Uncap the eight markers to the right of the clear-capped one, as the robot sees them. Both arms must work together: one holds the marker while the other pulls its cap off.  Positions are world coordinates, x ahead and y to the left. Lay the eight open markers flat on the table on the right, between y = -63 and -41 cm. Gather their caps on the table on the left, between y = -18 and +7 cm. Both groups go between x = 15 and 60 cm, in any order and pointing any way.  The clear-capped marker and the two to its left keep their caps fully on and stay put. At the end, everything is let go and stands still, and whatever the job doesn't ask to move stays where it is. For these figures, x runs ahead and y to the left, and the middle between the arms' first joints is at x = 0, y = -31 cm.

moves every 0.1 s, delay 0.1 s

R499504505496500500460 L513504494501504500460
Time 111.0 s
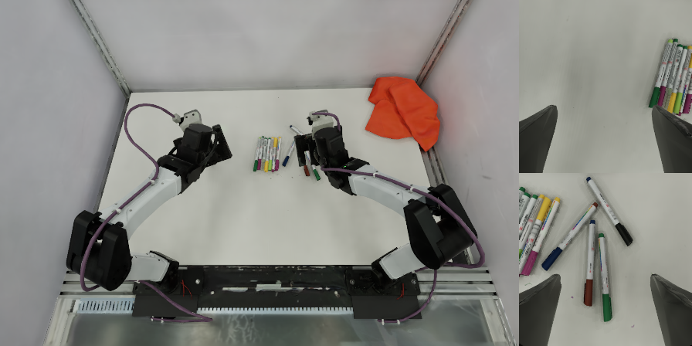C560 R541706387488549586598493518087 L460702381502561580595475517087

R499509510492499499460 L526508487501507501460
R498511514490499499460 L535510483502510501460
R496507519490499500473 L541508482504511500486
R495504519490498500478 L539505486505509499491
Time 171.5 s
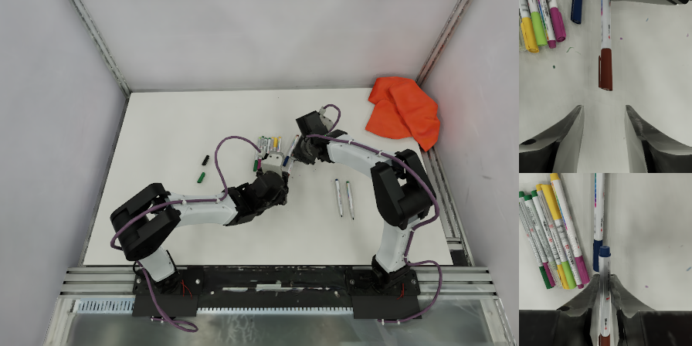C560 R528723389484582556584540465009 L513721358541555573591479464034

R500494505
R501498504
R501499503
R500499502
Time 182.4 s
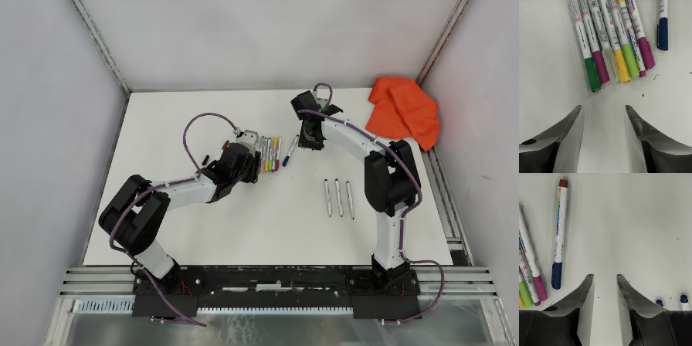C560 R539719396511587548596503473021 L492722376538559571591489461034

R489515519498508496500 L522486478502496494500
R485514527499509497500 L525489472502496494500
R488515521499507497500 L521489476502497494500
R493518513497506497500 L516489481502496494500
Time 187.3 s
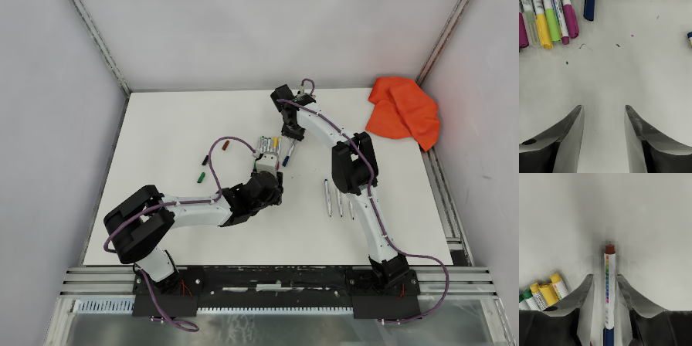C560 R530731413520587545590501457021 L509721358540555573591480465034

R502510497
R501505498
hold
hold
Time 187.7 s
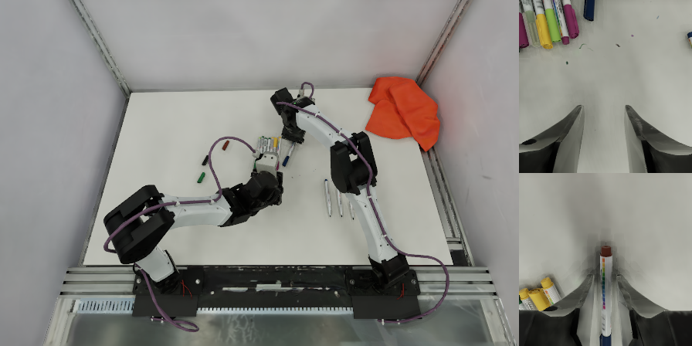C560 R530734412521588543590499457021 L509721358540555573591480465034

hold
hold
hold
R499499500500500500479
R499499500500500500479
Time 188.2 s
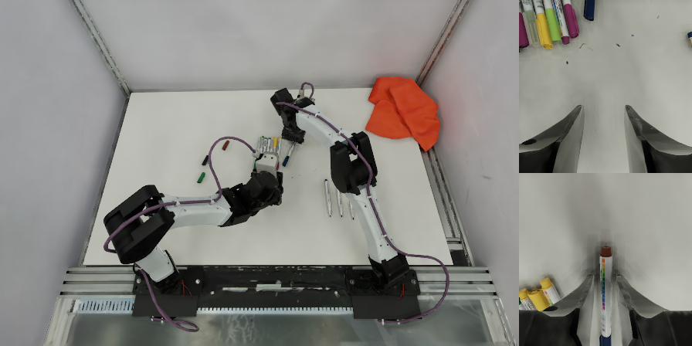C560 R530735412521588543590499457017 L509721358540555573591480465034

R499499500500500500487
R500499500500500500491
R500499500500500500491
R500499500500500500491
R500478500
R500457500
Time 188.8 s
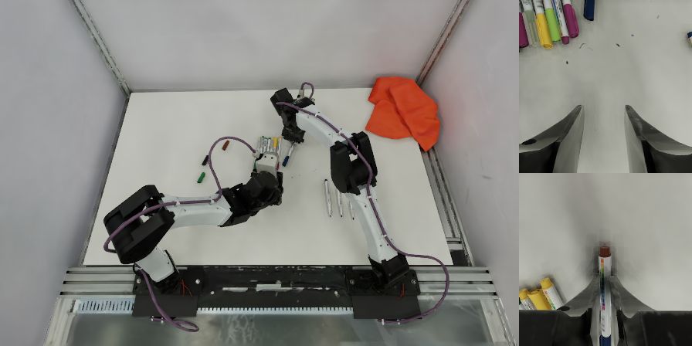C560 R530735412521588543590499457009 L509721358540555573591480465034

R497449491502499505491
R494452480504499509491
R494470463504498514491
R487469463509497520491
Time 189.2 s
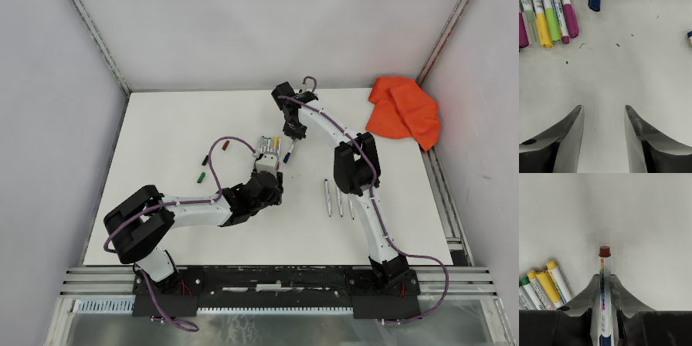C560 R532727408521588542590499457009 L509721358540555573591480465034

R480467482512497520491
R474467492515496522491
R472474497515496521491
R477484487511496519491
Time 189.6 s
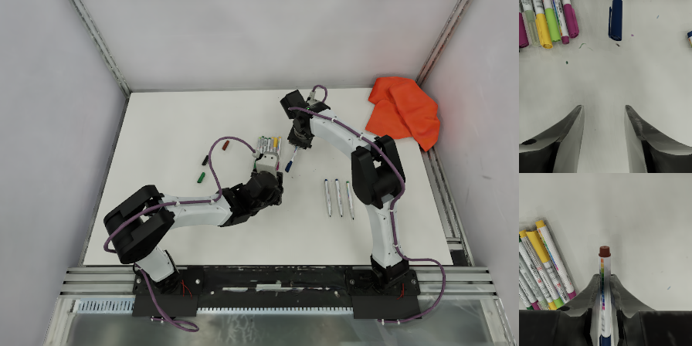C560 R531723398509588546590513458009 L509721358540555573591480465034

R479482491509497516491
R478478497510497516491
R479478499510497515491
R482481495509497513491
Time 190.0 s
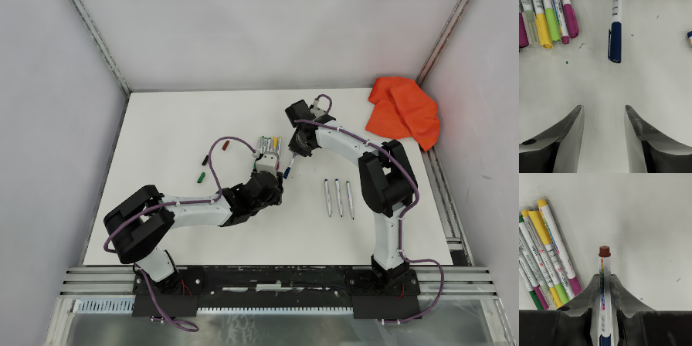C560 R529725394500587550588524459009 L509721358540555573591480465034

R483482495508496512491
R483481496508496512491
R483481496508496512491
R484481496508497512491
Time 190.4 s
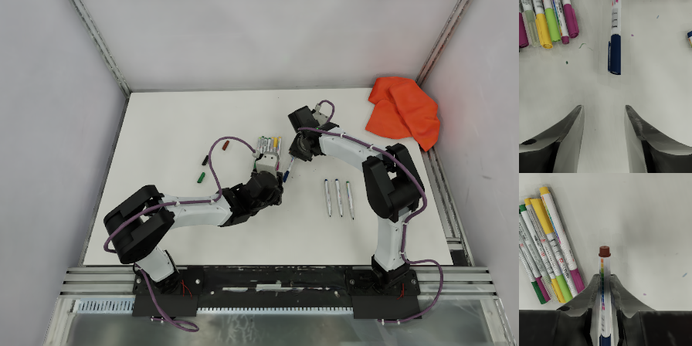C560 R528725391494585552587530460009 L509721358540555573591480465034

R485481498508497510491
R485480500507497509491
R486480503506497508491
R487480503506497507491
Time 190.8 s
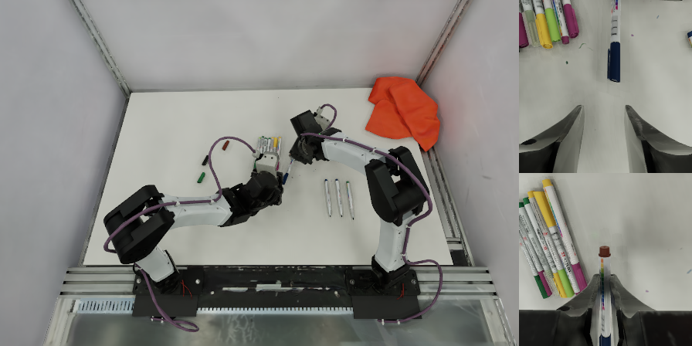C560 R527726390490583554585535461009 L509721358540555573591480465034

R489481501505497506491
R490482501505497505491
R491483501504497504491
R493488501503498503491
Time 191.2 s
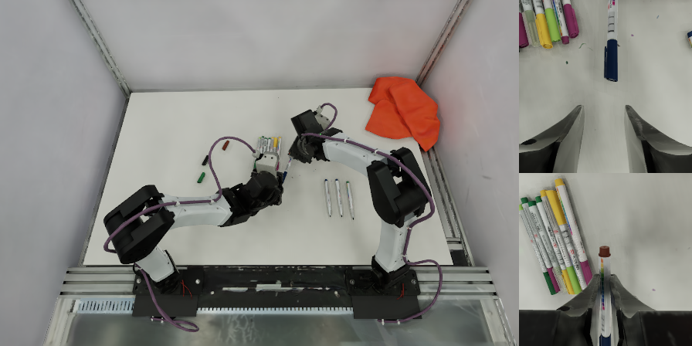C560 R526724390488582556584538462009 L509721358540555573591480465034

R496496500
hold
R500503500
R501503500
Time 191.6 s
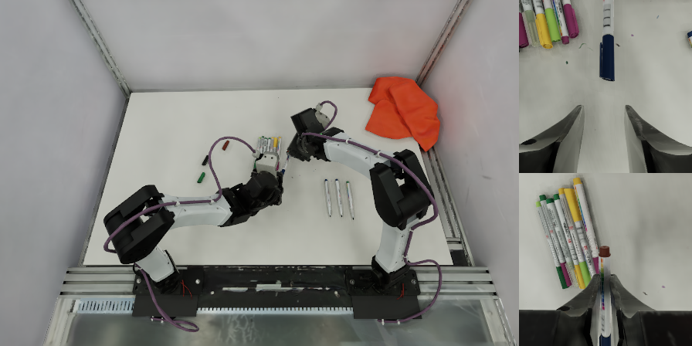C560 R524720390484580558584542465009 L509721358540555573591480465034

R501503500
R501503500
R501503500
R501503500
R501503500
R501503500
R501503500
R501502500
R501502500
R501502500
R501502500
R501502500
R501502500
R501502500 L506500514
R501502500 L512499528
R501502500 L512500530
R501502500 L507508528
L502515522498501504500
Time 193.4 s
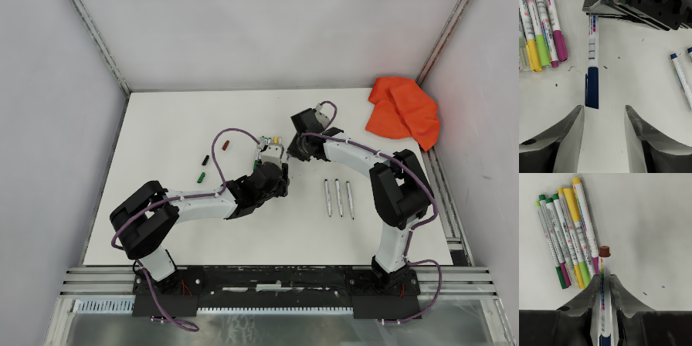C560 R524721390484580558584542465009 L514717364542552574591477464034

L501514515498501504500
L499513511499501504500
L497513505499501504466
L496513503499501504466
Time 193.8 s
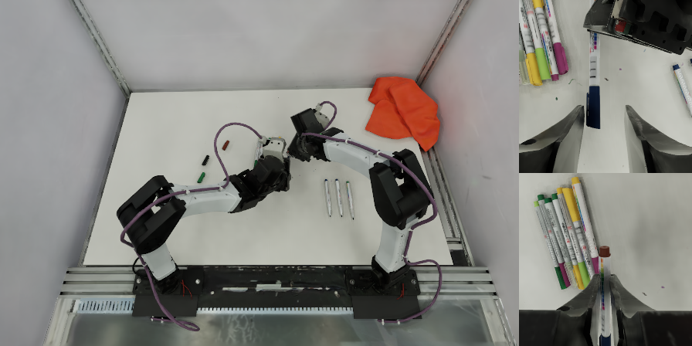C560 R524721390485580558584541465009 L515717368542553574591478464028

L497512503499500503479
R498498501 L500510503499500501491
R498498501 L500510503499500501491
R497497501 L499508502499500501491
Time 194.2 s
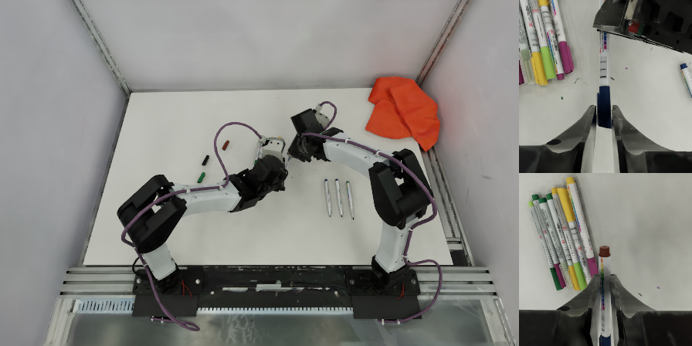C560 R525722390486581558585540465009 L514719368541554573591479464011

R501493506504503500491 L496506494498502502491
R504490511507505499491 L493505486497503503491
R509486519511509496491 L489505477495504504491
R515483526515513493491 L485505469494505505491
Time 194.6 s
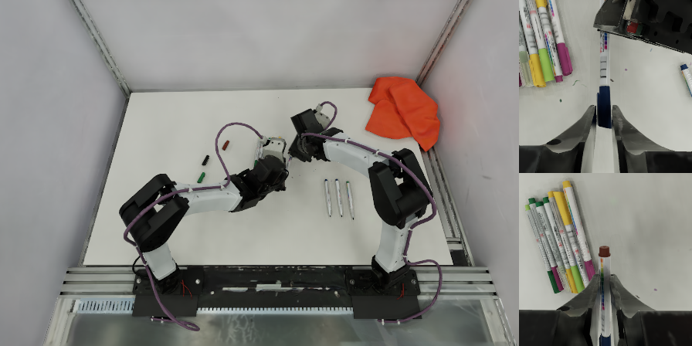C560 R526722390488581558585539464009 L515719369541554573591479464011

R519480532518516491491 L481505463492506505491
R526477539521519489491 L481505458491507506491
R535477535518515488491 L472505467493506506491
R536481522512508488491 L462504480495504507491
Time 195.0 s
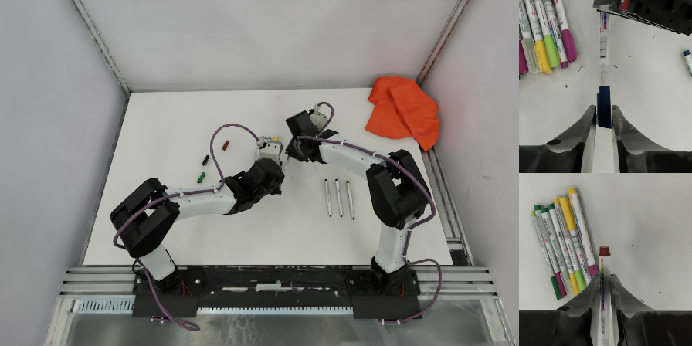C560 R526720393495576565585537463009 L511719364543557570590480462011

R530487504504500490491 L454501495499501506491
R524491490500494489491 L451499508501500505491
R522493480498492489491 L451499515502499505491
R521495474496490489491 L454501516503500505491
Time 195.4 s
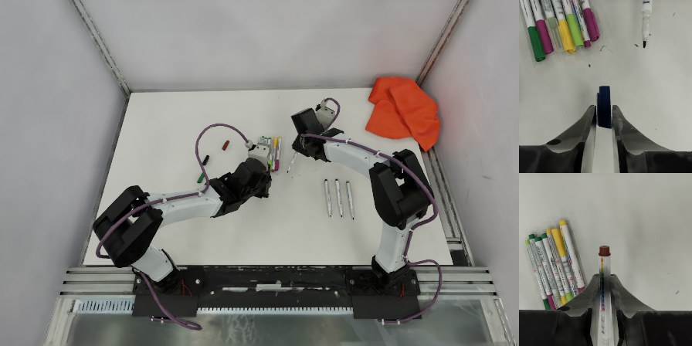C560 R532719395502573568587533462009 L500719363541560568590483461011

R519499470494489489491 L457501517503501505491
R518502468493488489491 L459501518504502504491
R518504467492488489491 L461498519505502503491
R517506467492487490491 L462498521506502503491
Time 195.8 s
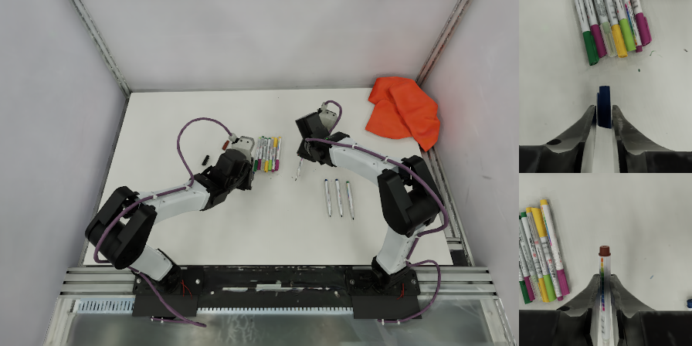C560 R536719388502576565592525469009 L487721371536562570592488463011

R516506467492487490491 L463498521506502503491
R516507467492487490491 L465498521506503503491
R515507467492487490491 L465502521506503503491
R515509467492487490491 L465506521505503504491
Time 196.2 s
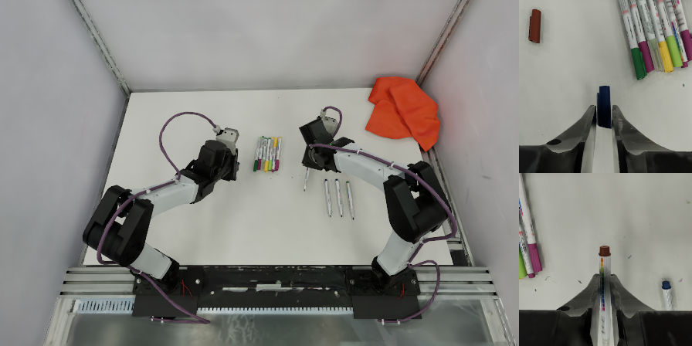C560 R540721381501581559596516477009 L474720380533559573593492465011

R514509467492487490491 L466511520504503504491
R512512470492487490491 L469516518503503504491
R510513473493487491491 L474515516503503503491
R509513477493488492491 L480513514504503503491
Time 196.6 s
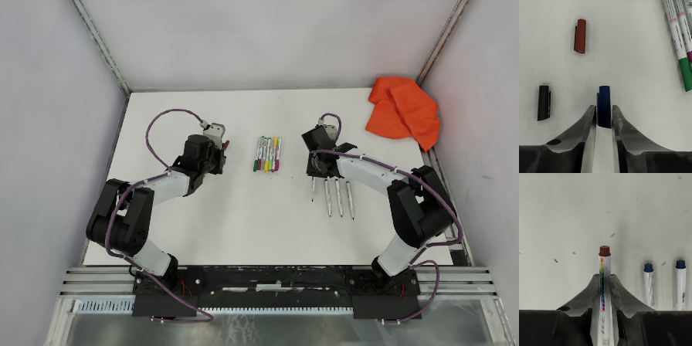C560 R542725374501584554599508485009 L463724388530559575594496465011

R508511480494490493491 L485509512504503502491
R506507484496491494491 L489505510505502502491
R506508486497493495491 L492505507504502501491
R506510486497495496491 L495505504503502500491
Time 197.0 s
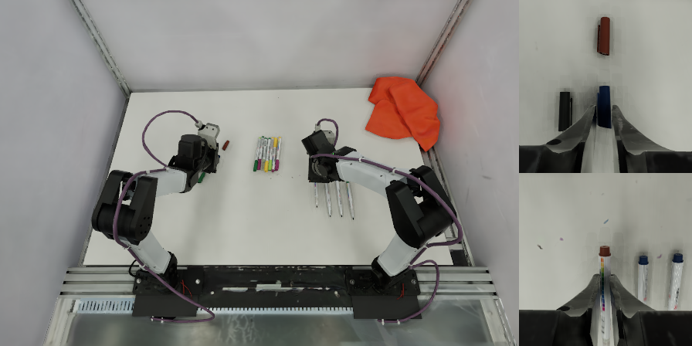C560 R544728370501587550600503492009 L458729392530558576593499464011

R505509489498496497491 L497506502
R504508492500497498491 L497507500
R503508493501497498491 L497507500
R503508493501497498491 L496508499
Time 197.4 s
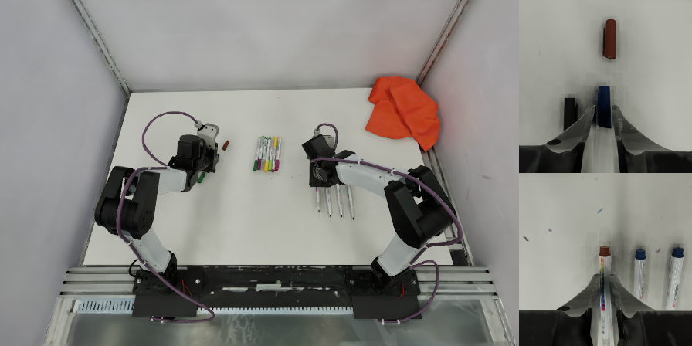C560 R545731367502588548600501493009 L457730393530558576593499464011

R502506495501497498491 L496508498
R502503497501497498491 L497506497
R502501498 L498504495
R503501497500498498491 L498503494
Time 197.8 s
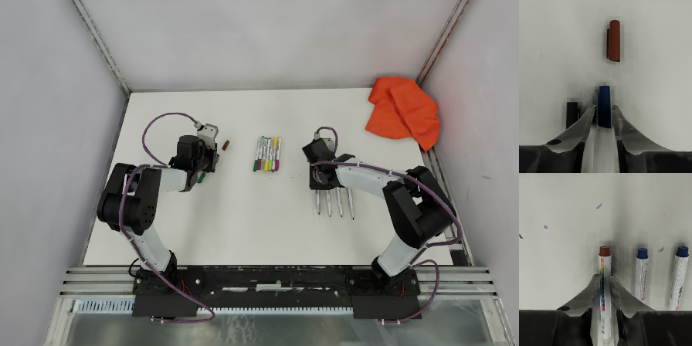C560 R545733366501588548600502494009 L456732395531557577593499463011

R503501496500498498491 L498503493
R503501496500498498491 L498504493
R503502496500498498491 L498504493
R503501496 L498503494
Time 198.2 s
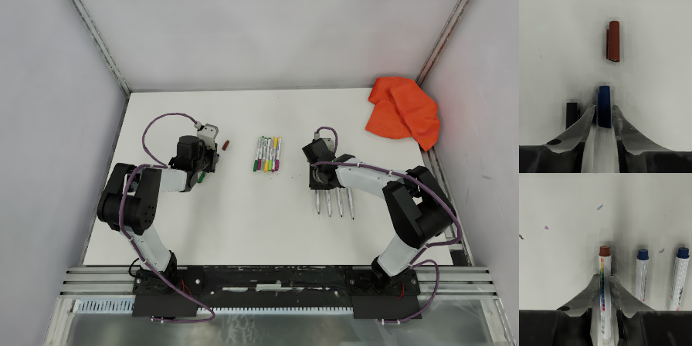C560 R545734366501588548600501494009 L456732395531556577593499463011

R502499498 L498503494
R501497500 L498503494
R501497501 L498503495
R501497501 L498503495
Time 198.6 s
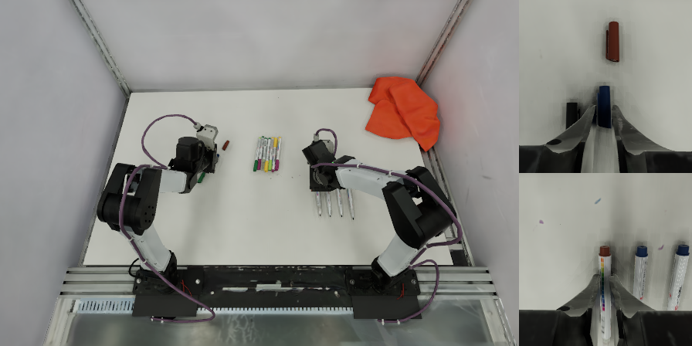C560 R545734365502588548600500496009 L456732394532555578593499463010

R501498501 L498503495
L498503495
L499503496
L499503497
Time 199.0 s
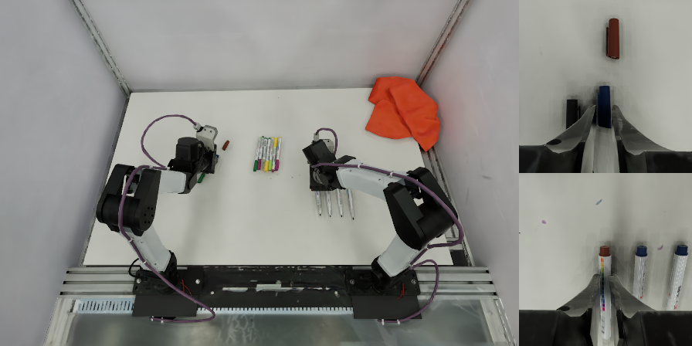C560 R545734365501588548600501496009 L456732394532555577593499463010

L500503498
L500503499
L499503499
L500503499
L500503499
L500503499
L500503499
L500502499
L500502499
L500502499
R500500500499500500514 L499502499499499500514
R500500500499500500513 L499502499499499500513
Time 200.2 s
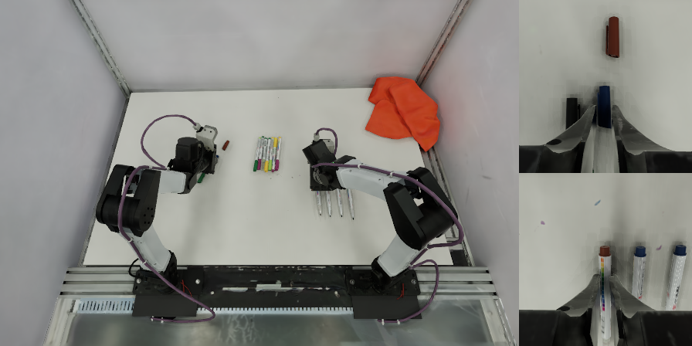C560 R545734366502587548600500496009 L456732393531556577593499463011

R500500500499500500512 L500502499499500500512
L501496505
L502493507504500499500
L501493507504500499500
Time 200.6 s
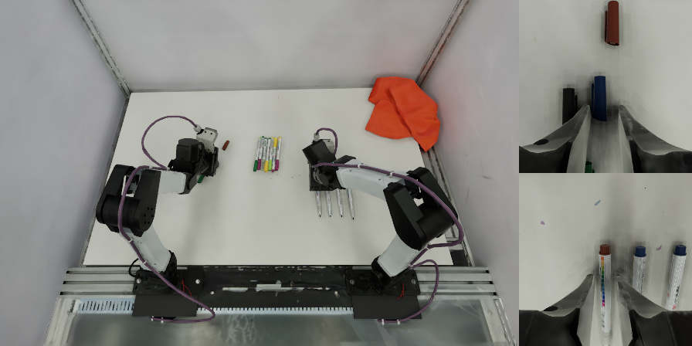C560 R545734366502587548600500496021 L455734391531559574593499463022

L501493507504500499500
R500485500 L501478507504500499500
R499470501 L502464506504500499500
R498460502 L502454506504500499500
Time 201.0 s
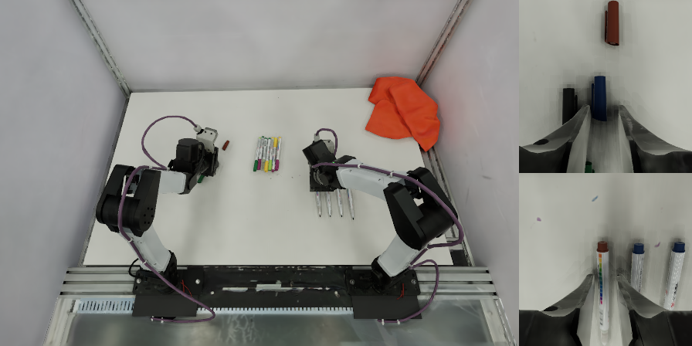C560 R546733365503588547600499496021 L455734391531560574593498463022

R497454504 L502446509505500499500
R498468502 L502453511506499499500
R500484498 L501469508504499499500
R501495496 L500483504
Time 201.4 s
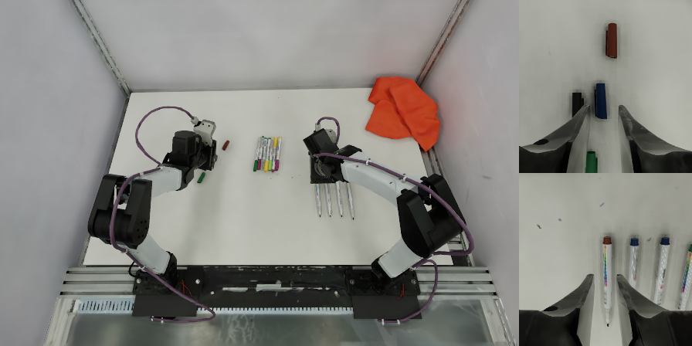C560 R545722366502587549600500496021 L455724392531558575593499463022

R500497498 L500486505
R499496501 L501483507504500499500
R498496502 L502481509505500499500
R497495503 L502481509506500499500
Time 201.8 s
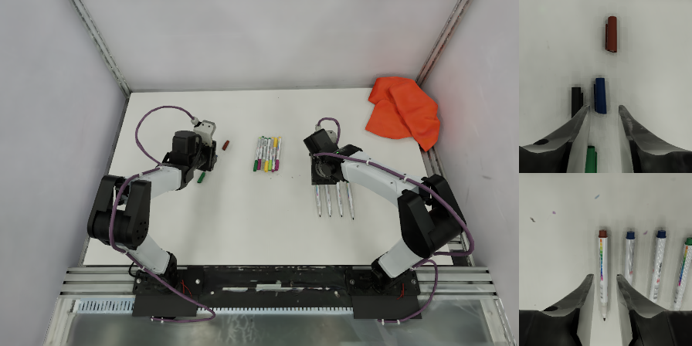C560 R546722365503588547600499496021 L455725391530560574593499463022

R497496503 L502483508505500499500
R497497502 L501488505504500499500
R498498501 L500494503
hold
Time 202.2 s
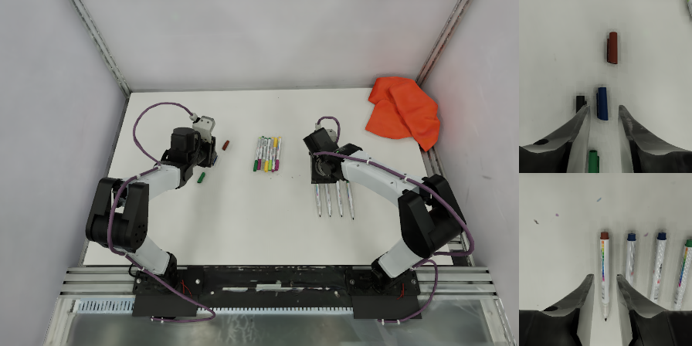C560 R545721365503588547600499496021 L455721393531557576593499463022

hold
hold
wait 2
R493500513 L512500492500500499512
R486500525501501500500 L525500483499500497512
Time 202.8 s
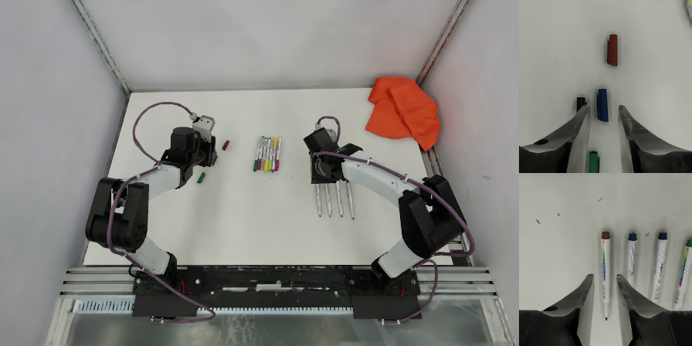C560 R545721366502588548600500497021 L455720393531556577593499463024

R481501533501502500500 L532500477498500496508
R481510534499503498500 L538503470497500495500
R483515533497504497500 L536508467495499496500
R485514531498504497500 L531512468494497496500
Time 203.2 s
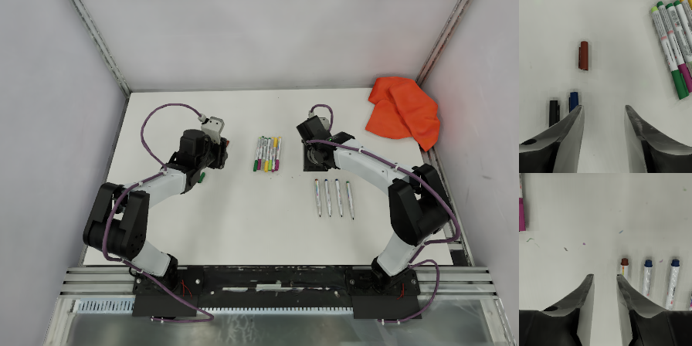C560 R539718376500586551600503496021 L466717389535554577592497461034

R486512532498504497500 L531512468494497496500
R487513531498505496500 L530513467494496496500
R488513530498505496500 L528513469494496497500
R488516531498505495500 L529513468494496497500
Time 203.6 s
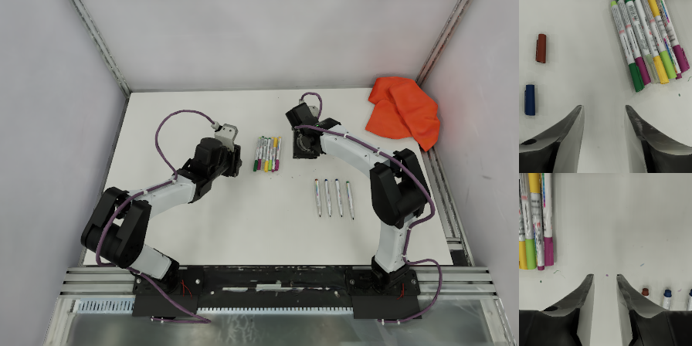C560 R531718388499586552600504495021 L478716381538553576591492460034

R489518530497505494500 L528513468494496497500
R489518529497505494500 L526513469494496498500
R489520529497505494500 L526514468494496498500
R490522526496505494500 L524514469494496498500
